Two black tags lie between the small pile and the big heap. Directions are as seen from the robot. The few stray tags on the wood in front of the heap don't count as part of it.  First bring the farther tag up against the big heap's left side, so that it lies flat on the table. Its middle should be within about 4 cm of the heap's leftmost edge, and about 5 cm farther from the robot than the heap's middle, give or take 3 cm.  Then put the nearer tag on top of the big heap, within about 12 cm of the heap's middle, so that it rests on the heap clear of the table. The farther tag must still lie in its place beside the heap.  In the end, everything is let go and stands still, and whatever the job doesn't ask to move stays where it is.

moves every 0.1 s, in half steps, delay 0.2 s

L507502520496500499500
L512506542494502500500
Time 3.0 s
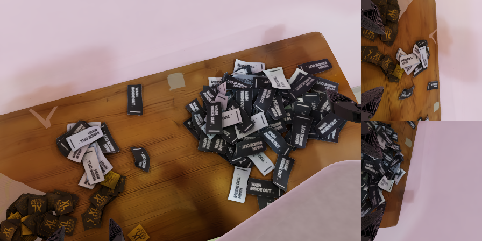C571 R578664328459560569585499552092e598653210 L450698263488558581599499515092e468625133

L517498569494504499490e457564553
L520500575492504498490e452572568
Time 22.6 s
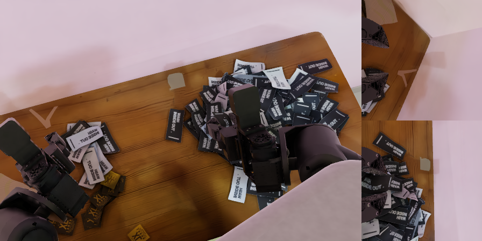C571 R523702320482577562596500528034e613645248 L418696301452572551572499569046e442653186

R548500514
R548500514
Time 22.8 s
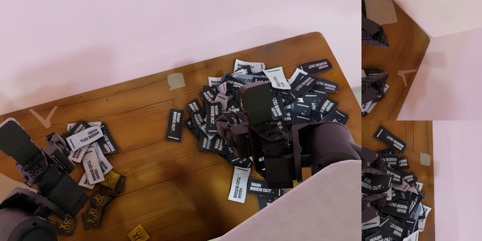C571 R530703322482577562596501528034e617643248 L418696301452572551572499569046e442653186

R556500514
R576502524
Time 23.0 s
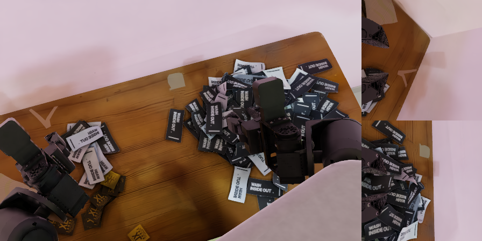C571 R534703324482577562596500528034e622640247 L418696301452572551572499569046e442653186

R546502512e526482488
R546504512e522482485
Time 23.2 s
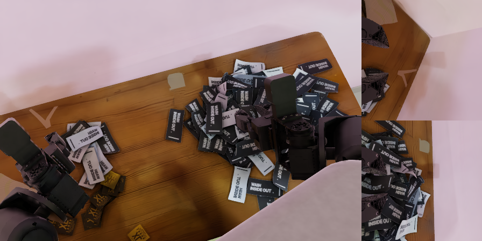C571 R541702326482576562596501528034e626637247 L418696301452572551572499569046e442653186

R556504516
R571506522
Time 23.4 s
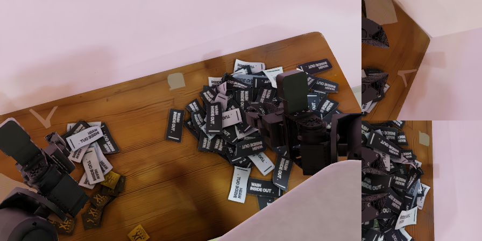C571 R545703327482577562596500528034e629634246 L418696301452572551572499569046e442653186

R550506513
R535518507
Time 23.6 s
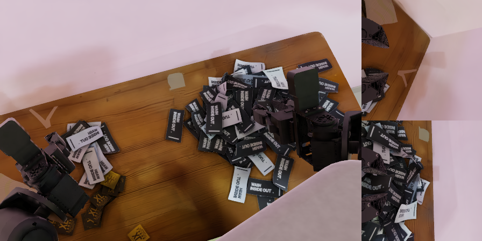C571 R549703329481576562596501528034e631632245 L418696301452572551572499569046e442653186

R528526505
R530528506
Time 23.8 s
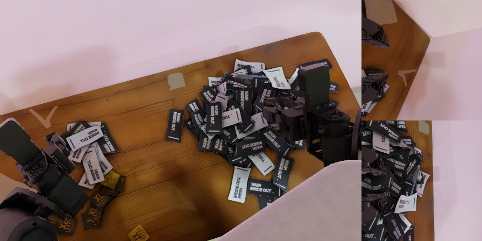C571 R555703331482576562596500528034e635629245 L418696301452572551572499569046e442653186

R522522504
R517516504
